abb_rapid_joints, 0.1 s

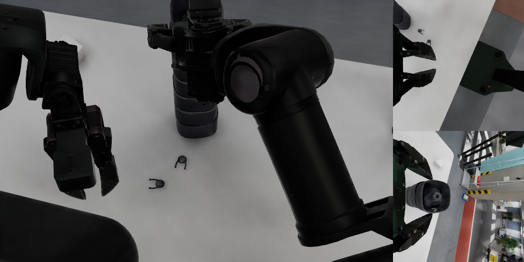R joints -50 -10 33 -93 -66 63 -47, 646 12 263, 78 25 -57, 30 -95 0, 92. L joints -95 43 -112 -105 -1 -5 -69, 389 121 120, -11 -6 -99, -42 91 -1, 26. Camera -13 -144 951, 55 13 -83, 23 -97 0
T_ROB_R: MoveAbsJ [-49.6,-10.4,32.6,-93.2,-65.9,62.9,-46.5], vmax, fine, tool0;
T_ROB_R: g_MoveTo 92.4;
T_ROB_L: MoveAbsJ [-94.9,43.1,-112.2,-105.0,-1.2,-4.7,-68.7], vmax, fine, tool0;
T_ROB_L: g_MoveTo 26.5;

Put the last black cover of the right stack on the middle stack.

T_ROB_R: MoveAbsJ [-49.6,-10.6,32.9,-93.5,-65.6,62.5,-46.4], vmax, fine, tool0;
T_ROB_R: g_MoveTo 94.8;
T_ROB_L: g_MoveTo 26.9;
